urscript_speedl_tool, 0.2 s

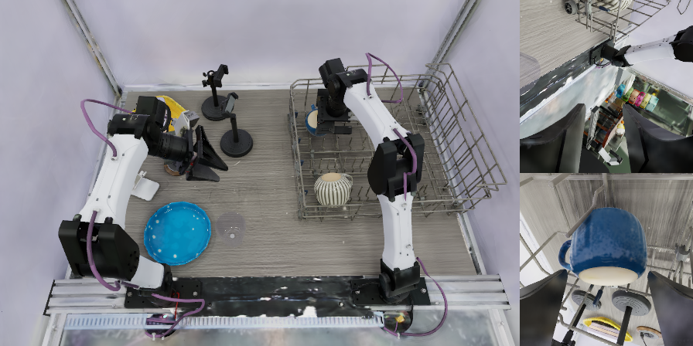R 179 843 680, 7 94 32, -6 33 -94, 86. L -110 700 408, 82 56 8, 55 -82 15, 39. Camera 968, -1 87 50, 100 1 0

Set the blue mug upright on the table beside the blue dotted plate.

speedl(in_tool([0.000, 0.000, 0.018, 0.00, 0.00, 0.00]), a=5) # right
rq_move(0) # right
speedl(in_tool([0.000, 0.000, 0.000, 0.00, 0.00, 0.00]), a=5) # left
rq_move(138) # left
